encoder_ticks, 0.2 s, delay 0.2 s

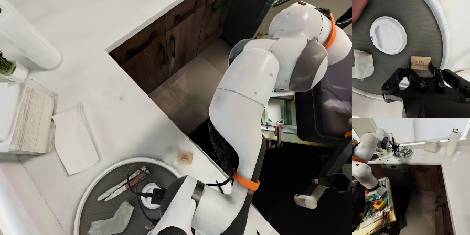R joints 40 57 34 -61 -28 118 -21, 389 703 42, -1 14 -99, -100 -2 1, 58. Camera 405 522 737, 4 -29 -96, -99 -15 0
2507,2700,2434,1353,1731,3393,1813,58

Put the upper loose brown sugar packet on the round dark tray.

2507,2700,2434,1353,1731,3393,1813,71
